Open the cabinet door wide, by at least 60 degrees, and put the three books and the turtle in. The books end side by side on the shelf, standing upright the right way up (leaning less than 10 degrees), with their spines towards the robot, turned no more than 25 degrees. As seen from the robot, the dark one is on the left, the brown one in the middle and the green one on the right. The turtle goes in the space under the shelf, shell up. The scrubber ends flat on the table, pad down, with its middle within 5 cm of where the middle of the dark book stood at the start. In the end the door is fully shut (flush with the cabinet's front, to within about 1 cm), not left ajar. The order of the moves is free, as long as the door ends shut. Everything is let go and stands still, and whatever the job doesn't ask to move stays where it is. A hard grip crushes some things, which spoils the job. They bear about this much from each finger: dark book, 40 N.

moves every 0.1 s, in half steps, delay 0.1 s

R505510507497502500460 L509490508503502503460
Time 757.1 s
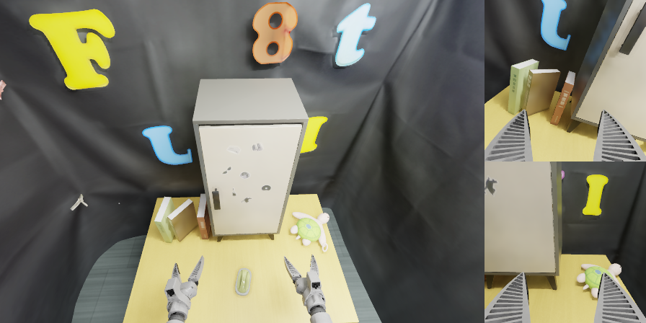C545 R568770356495536593600500506119e555732194 L442769351499535593594468513118e460732188

R511520512497504500460 L516482516509506505460
R527544530493508499467 L534456534519512511469e433512502
R539566541487512500492 L550438549527514517494e417528512
R552582559486516498500 L571416567537518521500
R559592570484518500500 L572402576543518526500
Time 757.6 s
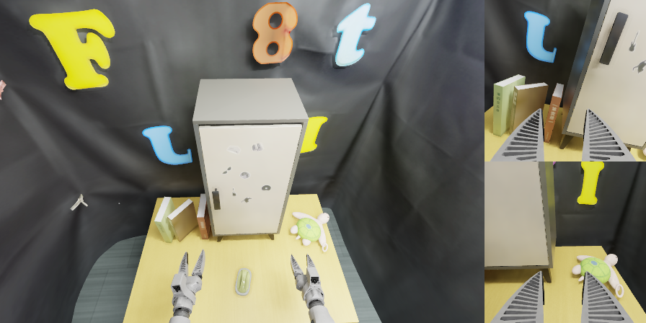C545 R574785363502544590600500498066e555745205 L452758360505518598597478499071e450738192

R561596577483520502500 L574394580546514526500
R558596577483518502500e502588622 L574392580546512523500
R558596577482518503500e506576627 L561408580537508515500
R557596579479518503500 L550424578529506512500
R555596580478520505500 L530450561518502507500
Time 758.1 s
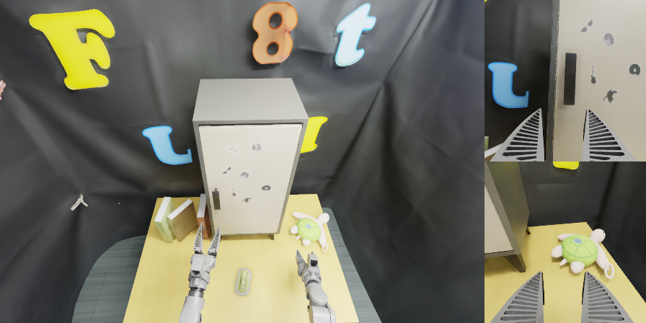C545 R590812380515560579598500482066e554765234 L469736380514487598599497486071e444755209

R554594582476520506500 L514472546507500504500
R545580574479516506500 L504490524
R533564569486512504500 L499496510
R523544550495506503500
R513526534
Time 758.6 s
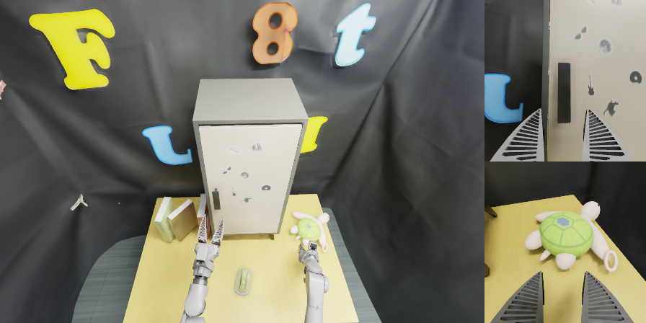C545 R600833396521572566595500470066e553772262 L470732385514483598599499485071e444762218

R509508518
R502500510
R502496504
R500498503
hold
R500498503
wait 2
R502508510 L502498510
R506516518 L503496521
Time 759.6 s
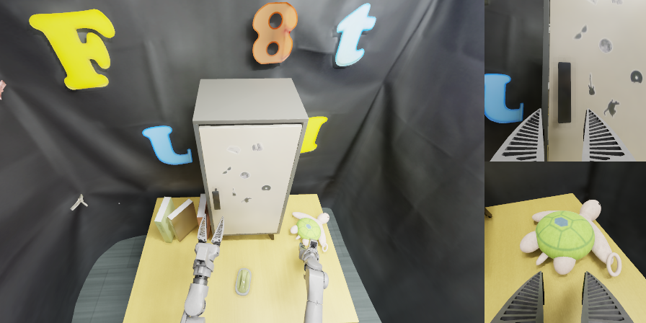C545 R601835398521572566595500470066e554772267 L470732386514484598599499486071e444763221

R512534539 L505492541
R516546555 L508488553
R518548557 L508484559
R517544551 L508482559
R515534538 L506484546
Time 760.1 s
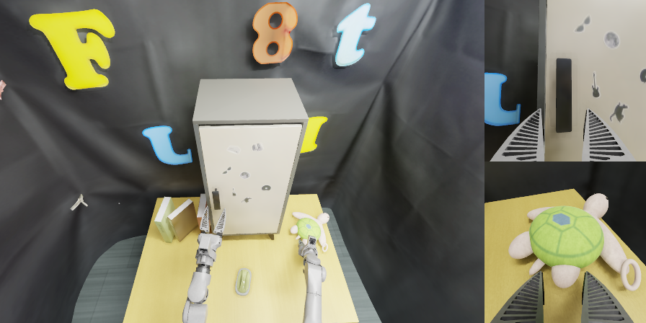C545 R603846409520572566595501470066e556771275 L472731398514484598599499486071e445768232

R511522527 L504488532
R507510514500500497460 L502494517502500501460
R505504507500500497460 L501496508502500501460
R503500503498500499460 L500498503500500500470
R502500501498500499460 L500498500500500500490
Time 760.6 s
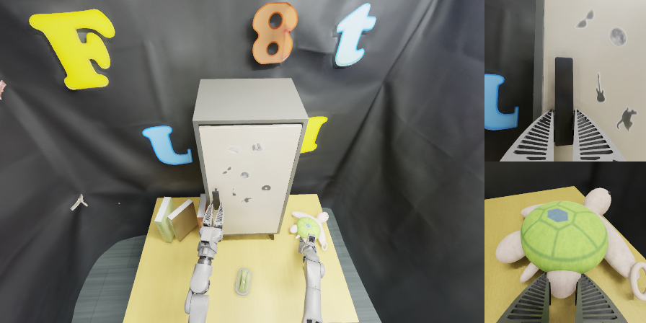C545 R605849413520572566595501470043e558771280 L473729402514483598599499486031e446770238

R500500500500500500460 L501498496500500500491
R501500498500500500460 L499498494500500500491
R501488496 L500498487
R502478494 L503498481
R505462478 L505498460
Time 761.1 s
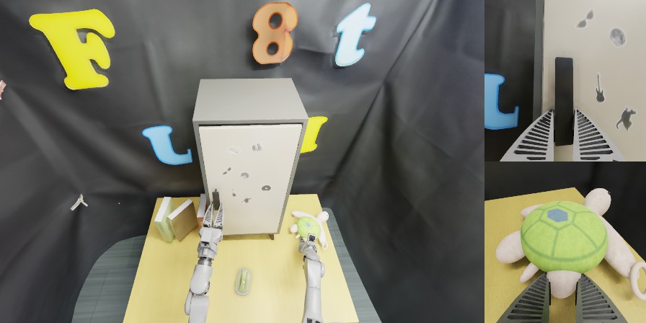C545 R605846413520572566595500470043e558771278 L473729401514484598599499486031e446769235

R508450465 L509500442500496500490
R515458442503500500490 L515500426
R516470425 L520500420501496498490
R519484409501500498490 L524500418
R517484408503500500490 L527502418500496500490
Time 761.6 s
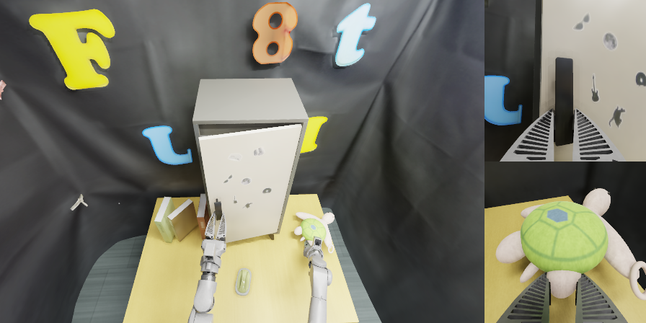C545 R609836399522570568595499470043e559772266 L477729384510483598599499489030e447763220

R516488412 L527502427
R517486418503500500490 L525502435500498500490
R510490438 L517502454
R506496458 L512502471
R500496482 L503500487
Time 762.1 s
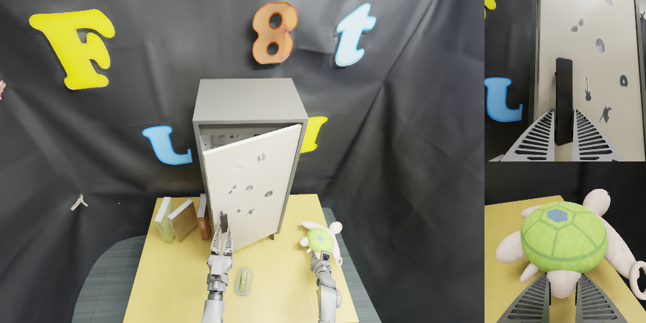C545 R613833382522569569595499470043e559771250 L483729371509483598600499491029e446755208

R498498493 L497500495
L497500497
L497500497500498500504
L496500499
L496500499500498500490
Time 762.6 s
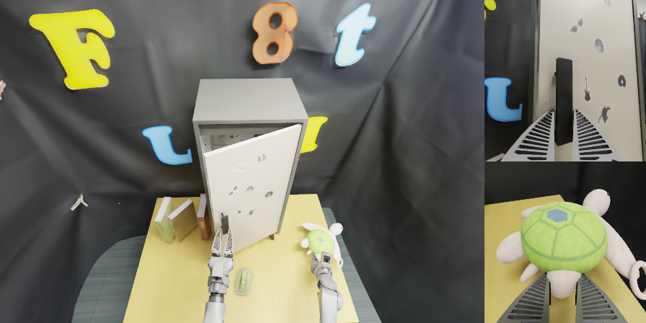C545 R613832381522569569595500470043e559771248 L484729370509483598600499491029e446754206

L496500499
L496500499500498500504
R490500494501498498490 L497500497500500500540
R479500488501494498490 L499502494500500500540
R446504471500488500490 L502500494500500500529
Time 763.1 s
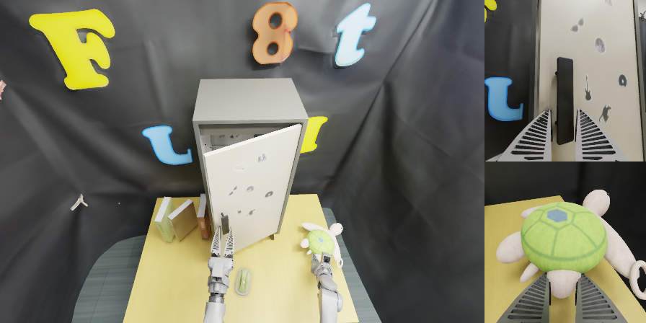C545 R611832380521568570596500471043e559770244 L483730370508483598600499492061e446754206

R427502457500482500490 L503498497500500500509
R405502439497474500490 L502502486
R395502426496470499490 L499504473
R389502418496466499490 L493510452500504500482
R390500416497464497490 L486516439500508500482
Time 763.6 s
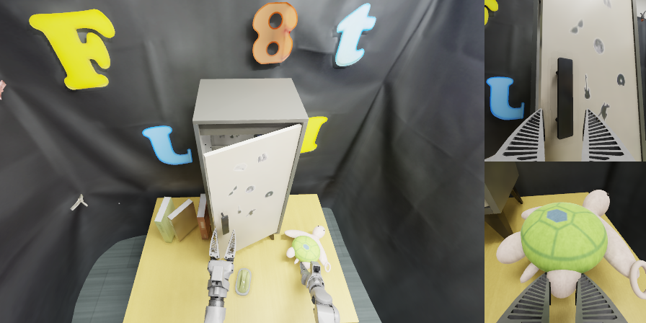C545 R587831367504569572600501494043e561763226 L482730365508483598600499491060e441749202

R399498421497464497490 L473526448500520500490
R405496423497464497490 L460532464500530500500
R414496431498464499490 L452534473500536500500
R416496432498466499490 L447536476498540499500
R417494434498466499490 L442536485499542502460
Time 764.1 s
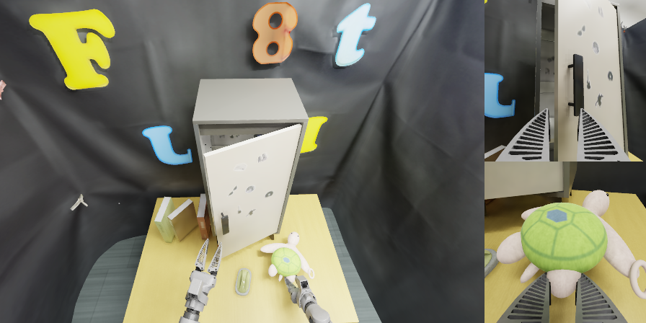C545 R563829350483570570597500524043e572751208 L469738356532483593595499468049e420736200

R412490434498462499490 L441538492499544502460
R403486426498458499490 L440532525497544503469
R389484420500454500490 L437524554496546505494
R385482419502452501490 L454510586496542507500
R385480422502450501490 L469500609496534507500
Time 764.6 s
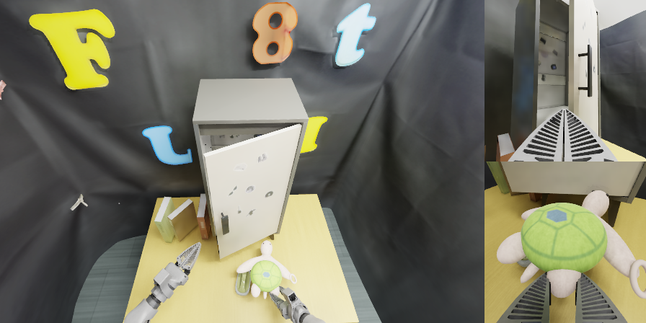C545 R537825332458569559582500558043e585741202 L453747364565488575576498435000e398731219

R383478425503452503490 L505490609498526506500
R380476431505454504490 L532486602499520507500
R379476438506458505490 L561482583501516506500
R379474448508462506490 L579478571500512503500
R380474460508468509490 L574482552500508503500
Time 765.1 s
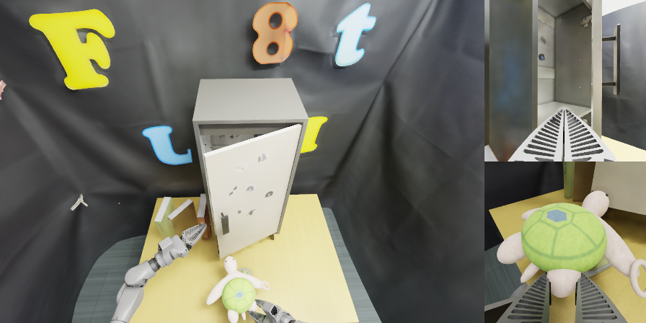C545 R505819314435565540554501584042e596739206 L464747386577493563563497423000e388734248

R382476469509470511490 L564484535502506504500
R400482482508478509490 L549488504502506504500
R417486490508486509490 L537490481500506503500
R446492499506492505490 L530496468499506502500
R468496504505496504490 L526502462499506502500
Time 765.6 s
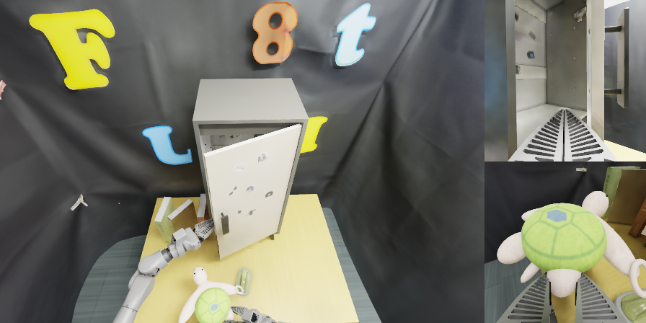C545 R481814307424557531538501593042e597746213 L475745387580494560560499420000e388736254

R486500504 L526504457499506502500
R496502502 L530504452499506502500
L540504442497506503500
L548504433496506505500
L553506427496506505500
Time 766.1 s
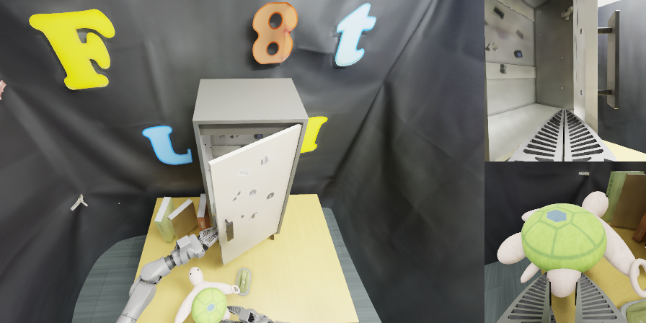C545 R480814307423556531537501593042e596748214 L483744376582497557557500418000e388733247

L556508424496506505500
L562506426495506503500
L566506427495506503500
L575504432499506502500e512508471
L583502439500506500500e514516480
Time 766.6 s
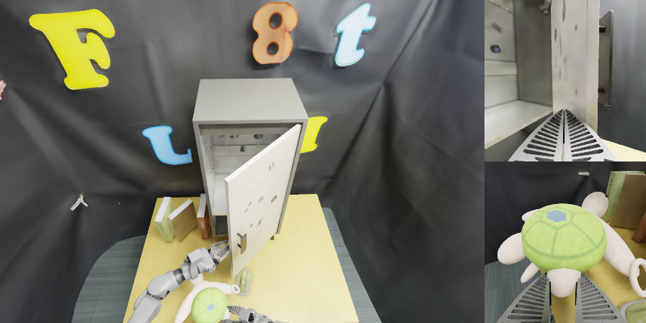C545 R480814308423556531537500593042e596748214 L499745359585501553553500415000e388731239

L589500447498506499500
L592498452
L596496463500506500500
L597492471500506500500
L592490486503506500500
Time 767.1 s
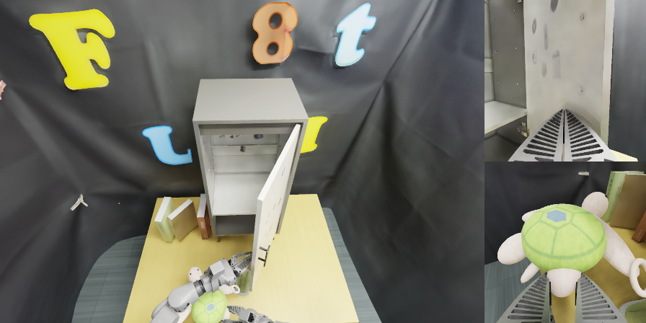C545 R480814308423556531537500593042e596748214 L522747348587501550550498413000e392738241

L592490493503506500500e534564549
L586488507e543568552
L582484511503502500500
L574484515503504500500
L565486515
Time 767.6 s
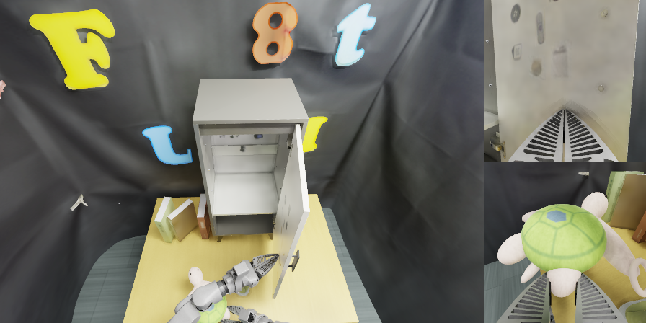C545 R480814308423556531537500593042e596748214 L544746347589502546546498411000e401752253

L553490518
L544492516503502500500
L537494515
L532496511
L525496508
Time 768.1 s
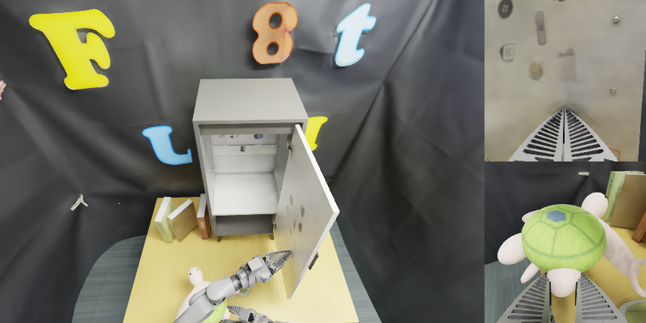C545 R480814308423556531537500593042e596748214 L556746350589501545545499411000e409759263

L520496507500502500500
L512498505
L504500501
hold
hold
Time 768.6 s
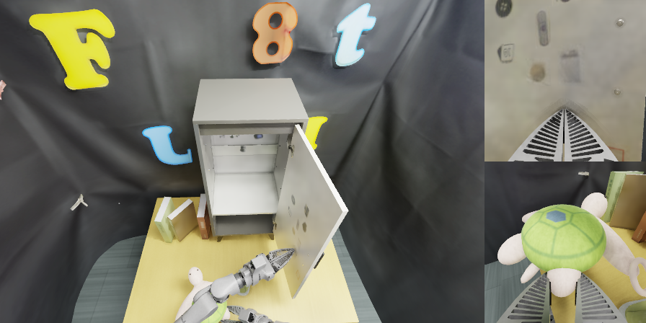C545 R480814308423556531537500593041e595747213 L558745351589501545545499411000e410760264

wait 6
R506498508500506500490 L486498501
R513498519500512500490 L472496503
R532494543500528503490 L437498510501496498500
R548490564501540506490 L412502515501492496500
R560490578498550509490 L392516527500486497500
R568490593498558509490 L379526539500482497500
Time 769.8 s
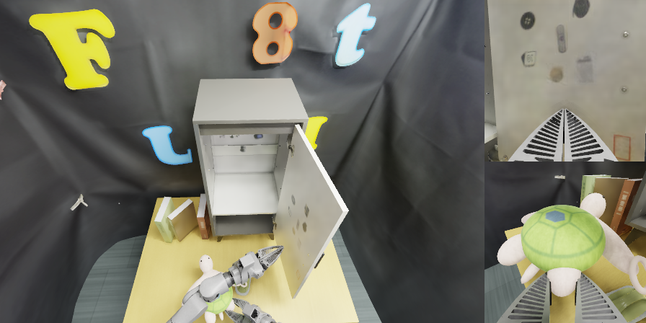C545 R488812321432553551561501580041e588745207 L540744356587499550550500413000e404754256

R570490610501560508490 L375534547498478496500e479470422
R569492620502558510490 L377538551498476496500e495482428
R560494628504552508490 L379538555499474494500
R552492637505546507490 L376538558499472494500
R543496642505536507490 L374540557500474497500
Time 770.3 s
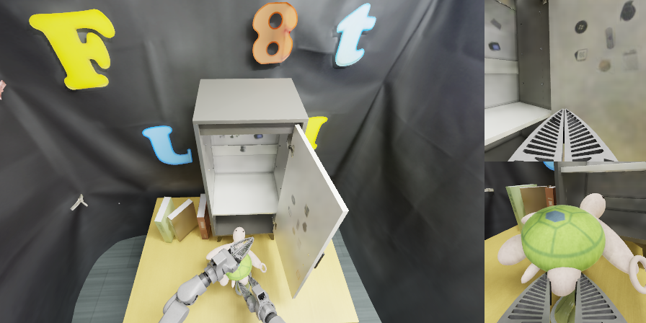C545 R506811352461548579590503542041e567749207 L508753371574496567567500426000e399748242

R533498645505528507490 L374540557498474499500
R523500650506518505490 L370542553497474500500
R515502653506510502490 L369542547497476500500
R505502656504506501490 L367544540496476499500e512502473
R497498654 L364544535494476501500e513502472
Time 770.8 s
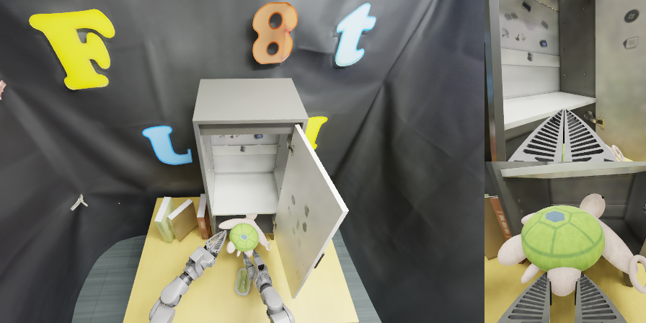C545 R511813388472544585596505529041e551763231 L476763384558497582582500442000e400746235

R492492650497506500490 L363544526493476502540
R489486647496512499490 L364542519493478502540
R484484628497528500490 L363542511493478502540
R481486607497538500490 L360542505492478504535
R472502571497534503490 L362540500490478502526
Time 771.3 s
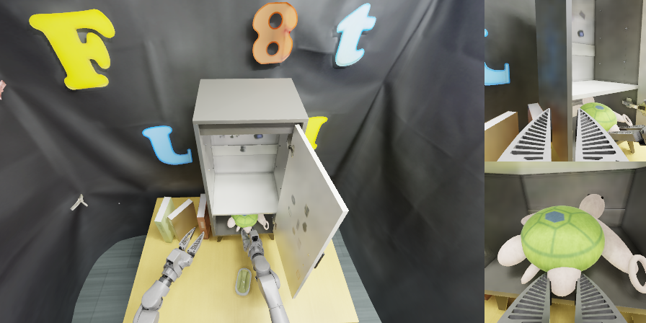C545 R509813420489547587599504511041e539767260 L441774389540504591591500460056e400745230

R475514549500528503490e463480557 L360538495490478502512e505494478
R485524524500516500490e502500538 L360538493490480502500e505496481
R496520515 L360540493490478499500
R506512508 L360540495490478499500
R503504503 L358540499489478501500
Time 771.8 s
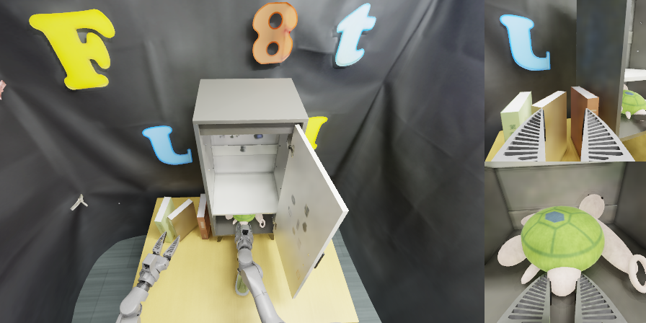C545 R505816427499547588600505498041e532764270 L406783387523512597597499477066e400743227

R503504500e529514509 L375534513492480501500
R503504500e535516511 L396526525493484499500
R509504502 L437514531496490499500
R508504499 L469504534
R500504497 L488500521
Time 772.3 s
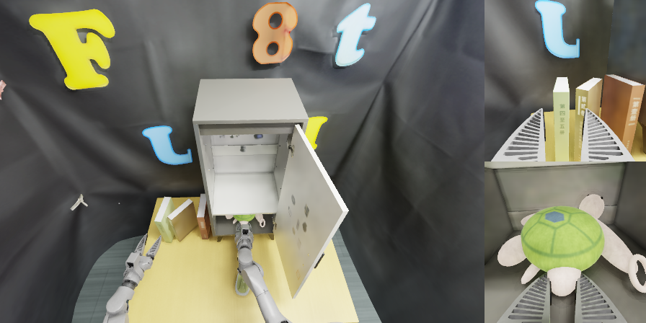C545 R506816427499547588600505498041e535766271 L385790392512518598599499488066e398743231

R500506497e519508505 L492496509
Re519508505
hold
hold
hold
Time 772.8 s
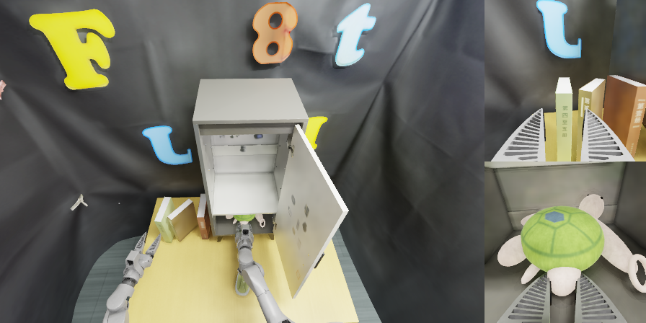C545 R506817427499547588600505498041e537766272 L384790393512518598599499488066e398744235

R500500500500500500527 L501508511503498500500
R499498502500500500527 L504516524508500499500
R500500500500500500524 L506530552514500499500
R500500500500500500505e519508508 L503536578518498500500
Re522508508 L503526583514496499500
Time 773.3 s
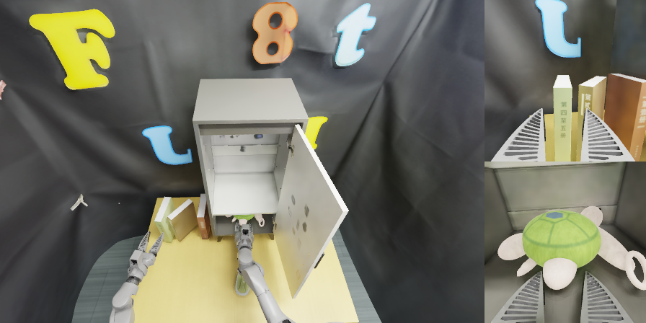C545 R505816427499547588600505498065e537767271 L386798402512511599599499488066e400750244

L502516582508496499500
R502496488 L504512564504500501495
R501492474502498501500 L503506547503500500495
R502480442510486501500 L499500526503500500490
R504470414516476500500 L502498510502500501490
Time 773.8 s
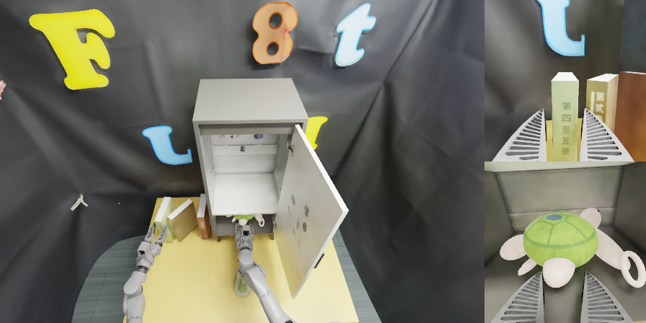C545 R506813422496544590600506502065e546768265 L386802415511508599599498489058e404755261

R521458387523468501500 L503498503502500501490
R530448374527462502500 L504500501500500500490
R538450367526466501500 L504500501500500500490
R542452366520472501500 L503500500499500502490
R539454366514480502500 L501492496499500502490
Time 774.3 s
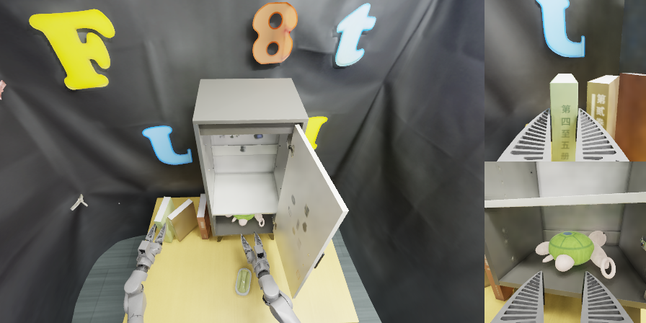C545 R513799394470523593595503530065e573767238 L387801416511507599599499490043e404755261

R541452367513486500500 L501480490500500500495
R535460380510492501500 L496472489500500500495
R529466394506496499500 L493470489500500500495
R520478426 L494480492500500500505
R514486452 L495490496
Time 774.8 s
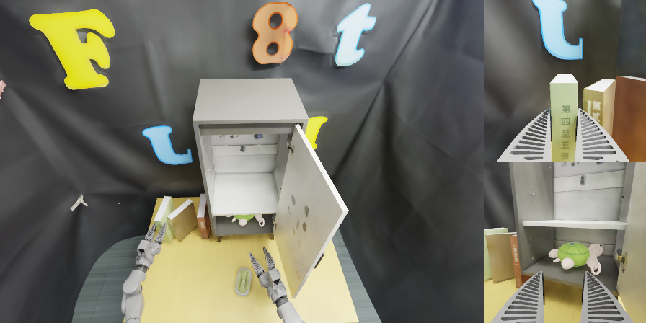C545 R522789368464516592593499536065e590754217 L387797414512508599599500488042e403754257

R507492480 L496494499
R502494494e496494492 L494494501
R501494498e494500495 L493494499
R498496499 L493494499
L494496501
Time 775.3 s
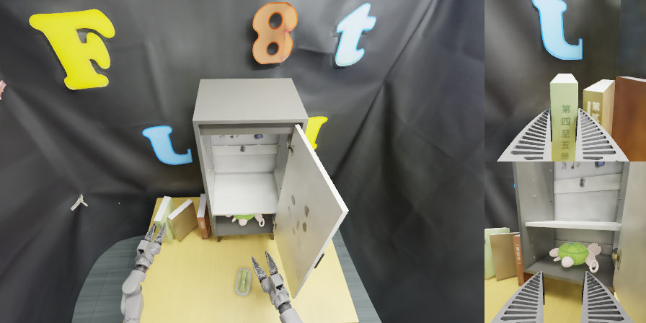C545 R523788366465517592593499536065e592750214 L387797413511508599599499489042e403754256

R498496499
hold
hold
hold
hold
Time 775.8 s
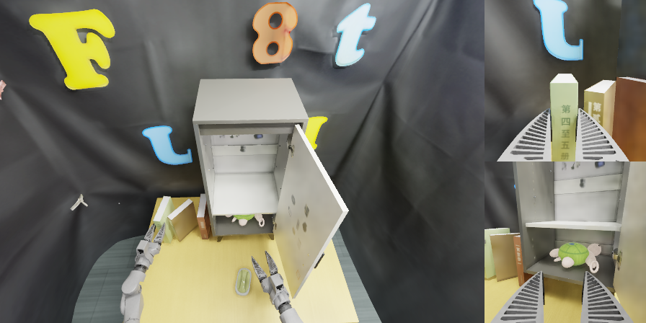C545 R523788366464516592593500536065e592750214 L387797413511508599599499489042e402754254

L496496486500498500500
L492492472500496500500
L489486441497492500500
L488478417497488500500
L501470389497486500500
L516466372498484499500
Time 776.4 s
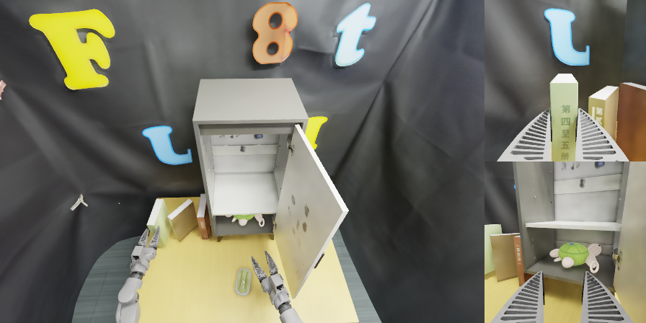C545 R523788366464516592593500536065e592750213 L382788399501507600600500499042e404750238

L541460370498486499500
L559458377500490497500
L577450392501496498500
L588444404504498501500e557458397
L599436419506504502500e556458414
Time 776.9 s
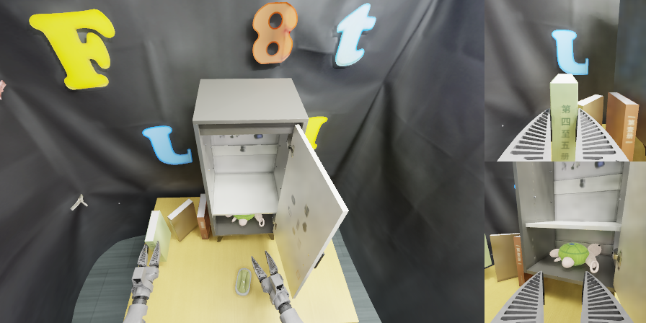C545 R523788366464516592593500536065e592750213 L397773372494505600600499506042e412740209

L603434430507508501500
L611434442507512501500
L614432451508514499500
L619428461508518499500
L619428467510520501500
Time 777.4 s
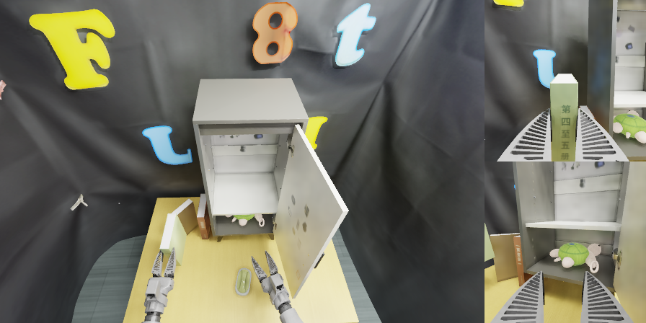C545 R523788366464516592593500536065e592750213 L424756358504497600600498496042e420730194

L621428476510522501500
L623426483508522499500
L624426495510524501500e504498498
L626428501510524501500e499514507
L622428516510522498500
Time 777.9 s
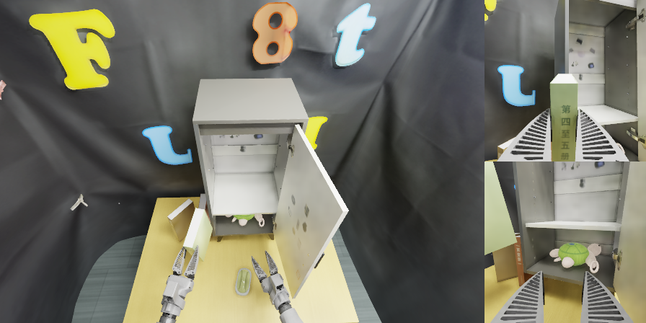C545 R523788366464516592593500536065e592750213 L454738355523489597597499476042e420729194

L622426526510522498500
L616428545511522499500
L612428560511520499500
L605432577510514501500
L596434588509510502500
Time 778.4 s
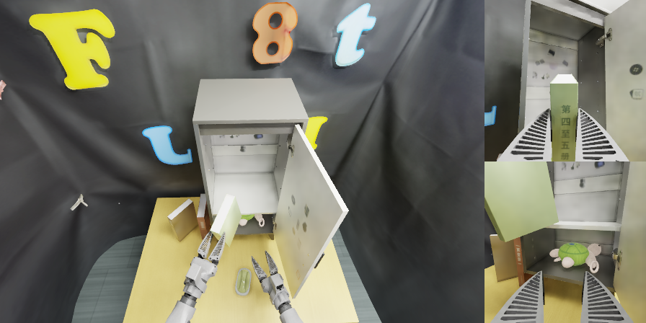C545 R523788366464516592593500536065e592750213 L483723368539483591592497460042e417746214

L585440605506504502500
L577444614505500504500e539598694
L565456622498492506500
L558460627492486506500
L557464628488482508500
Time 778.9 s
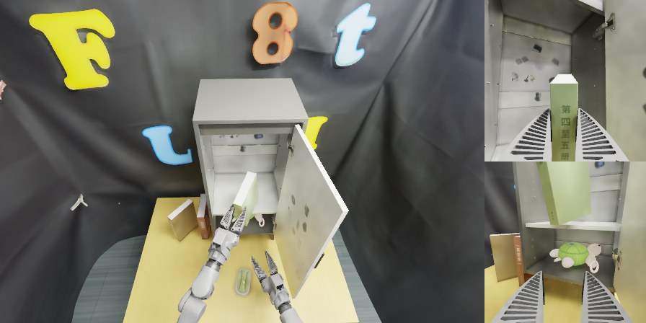C545 R523788366464516592593500536065e592750213 L503717395537488592593497462042e428766257

L554468631484476510500
L553472620482472506500
L557472610482470503500
L550488578489474501500
L544498550494480501500
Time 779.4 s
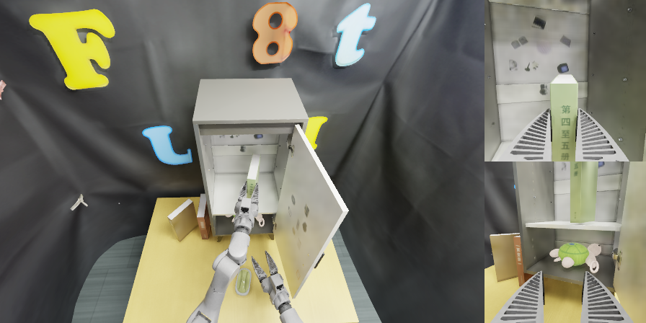C545 R523788366464516592593500536065e592750213 L516716423515506599599499485042e455764294

L525510526497490500500
L511508512
L500506503
Le492498506
Le494498508
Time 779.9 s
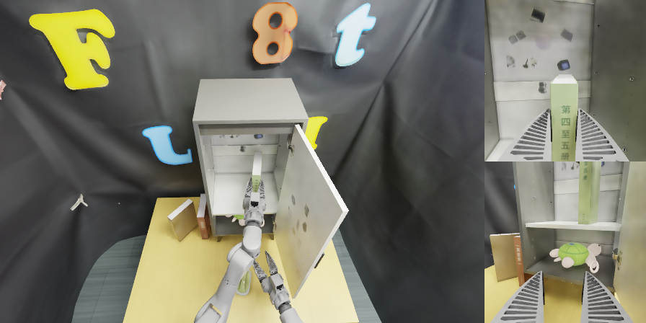C545 R523788366464516592593500536065e592750213 L519718427510507599599498490042e463761298

hold
hold
hold
L501500498500500500514
L498500499500500500508
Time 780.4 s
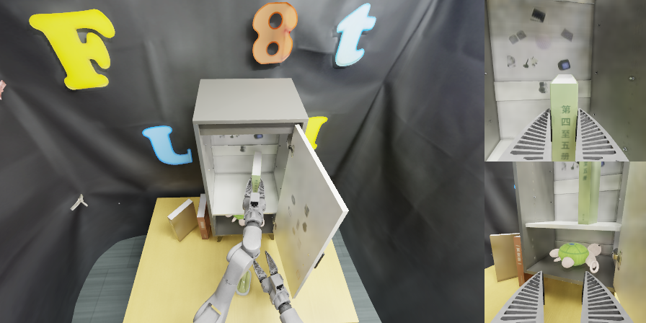C545 R523788366464516592593500536065e592750213 L519718427510507599599498490045e462761298

L497500485
L496500473
L490504440e485518472
L482506415e480526455
L469526406500500500519
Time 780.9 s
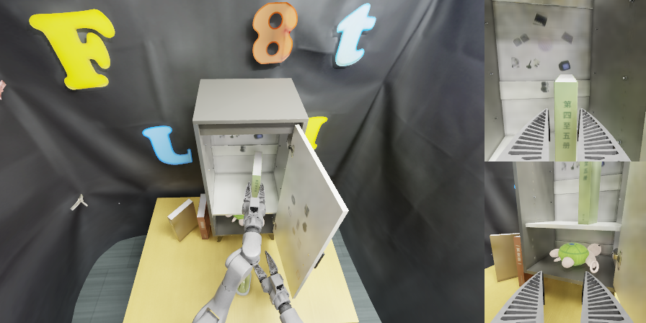C545 R523788366464516592593500536065e592750213 L518717416510507599599499490050e458764291

L452544405498498499519
L426574430499496502511
L409592453
L399604471500496500500
L404608477500496500500
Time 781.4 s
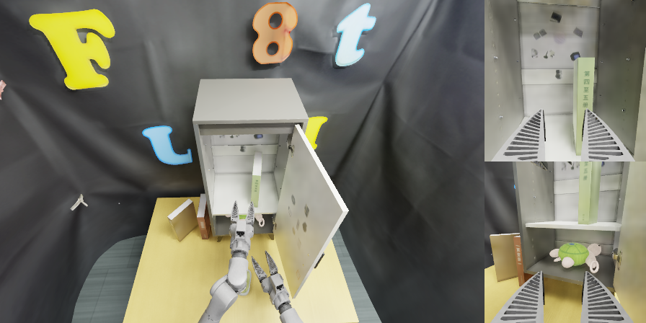C545 R523788366464516592593500536065e592750213 L499734401507506600600498493066e441770269

L408610483
L408614488499498502500
L405610483493496502500e448472407
L403604476489496501500e461470413
L402602473488496498500
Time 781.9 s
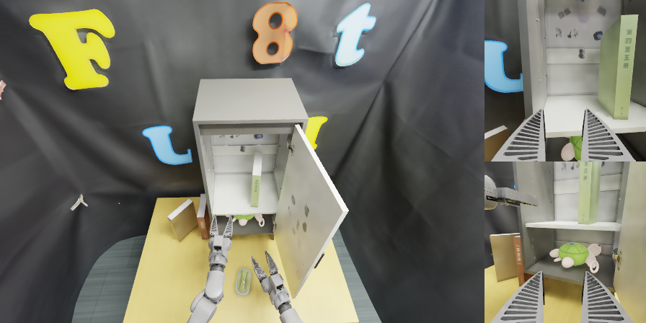C545 R523788366464516592593500536065e592750213 L473758398504508600600499496066e421765245

L405604473490498499500
L405604480490498499500
L402604486490498499500
L417588503492498501500
L431576520493498499500
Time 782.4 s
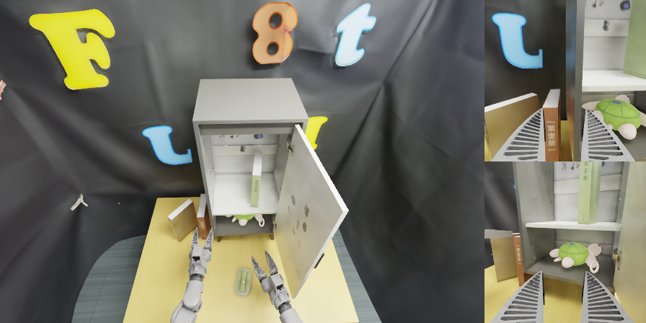C545 R523788366464516592593500536065e592750213 L449783395502516599600500499066e414758234

L458544528
L479516532
L493500520
L498496509
L503496503
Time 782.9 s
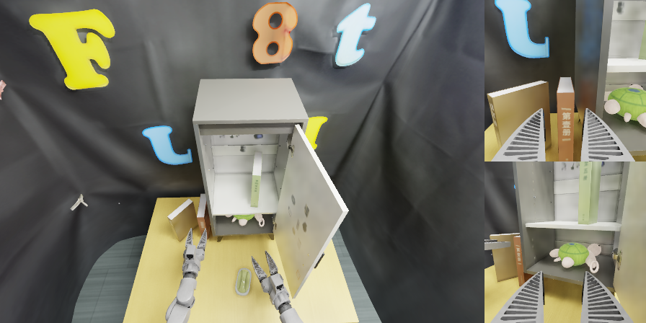C545 R523788366464516592593500536065e592750213 L443790400501518598600500499066e413758236

L502496501
L502496501
L502496501
L499496502
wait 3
L500508513503500500500
L502516525507500501500
